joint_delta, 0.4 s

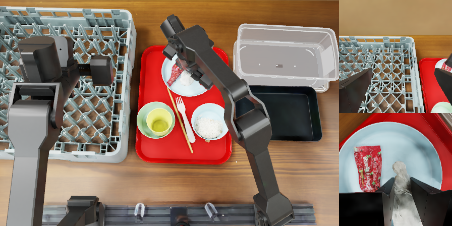R joints 29 138 122 -69 15 70, 448 -48 61, 19 -18 -97, -67 -75 0, 17. L joints 0 69 75 -43 0 0, 354 245 312, 80 -1 -60, -1 -100 0, 86. Camera 26 32 900, 31 0 -95, 0 -100 0

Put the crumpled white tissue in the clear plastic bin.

R485464502480493445494 L455494480472488434442
